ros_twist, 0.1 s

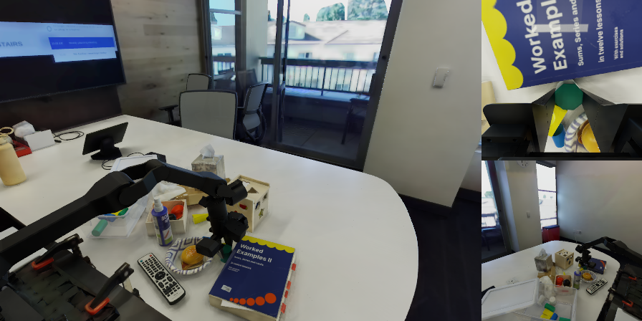R 491 -192 31, 0 -15 -99, -100 5 -1, 34. Camera -10 -533 640, 79 44 -43, 48 -87 -1

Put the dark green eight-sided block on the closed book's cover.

twist: {linear: {x: 0.000, y: -0.006, z: 0.005}, angular: {x: 0.00, y: 0.00, z: 0.00}}
gripper: {position: 0.022}
